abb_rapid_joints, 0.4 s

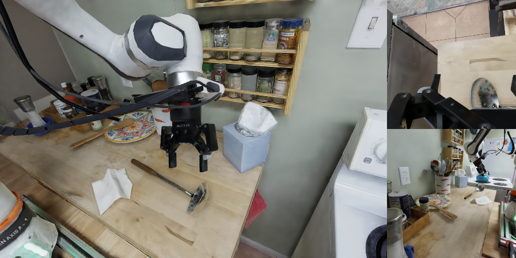R joints -24 2 -13 -130 -33 110 -14, 276 -364 184, -54 -26 -80, 2 95 -32, 88. Camera 34 -547 513, 69 44 -58, 48 -87 -8
MoveAbsJ [-23.6,2.1,-13.4,-129.6,-33.1,109.8,-14.0], vmax, fine, tool0;
g_MoveTo 88.4;

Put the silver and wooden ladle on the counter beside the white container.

MoveAbsJ [-23.1,1.4,-13.8,-130.5,-33.6,110.3,-14.8], vmax, fine, tool0;
